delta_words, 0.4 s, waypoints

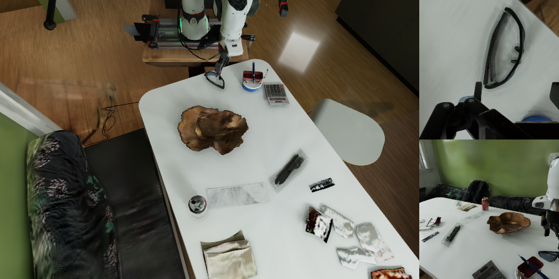R 62 770 783, -11 99 7, 49 -1 87, 80. Camera 878, 0 89 45, 100 0 0

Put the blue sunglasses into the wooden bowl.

R left 26 down 63 away 11 cw 14 tipleft 1 close 1
